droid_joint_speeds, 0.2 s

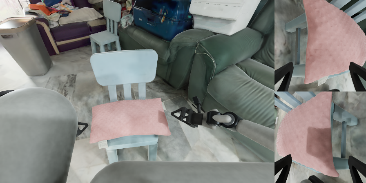R joints -10 55 -36 -98 84 22 -14, 489 -146 411, 50 68 -53, 16 -68 -71, 89. L joints -13 80 -56 -91 106 -1 -32, 413 347 400, 69 -48 -54, 7 -70 71, 89. Torso joints 280. Base. Camera 61 58 1005, 72 1 -69, 2 -100 0

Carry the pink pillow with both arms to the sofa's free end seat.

[0.05, -0.08, 0.04, 0.07, 0.07, -0.07, 0.00, 0.01, 0.06, -0.04, 0.03, 0.08, 0.17, 0.00, -0.05, 0.01, 0.000, 0.000, 0.000, 0.00]
